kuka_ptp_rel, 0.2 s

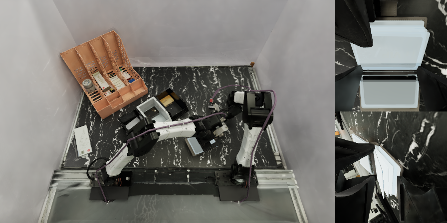R joints -5 123 71 -69 -49 -42, 244 -211 28, -27 78 -56, 25 -50 -83, 37. L joints -68 130 102 -38 -1 -1, 187 -164 28, 17 -38 -91, -91 -40 0, 87. Camera -182 10 962, 51 1 -86, 0 -100 -2

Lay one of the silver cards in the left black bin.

R: GRIP(38.0)
L: PTP_REL {A1 0.07, A2 0.08, A3 0.18, A4 -0.15, A5 0.06, A6 0.28}
L: GRIP(91.8)
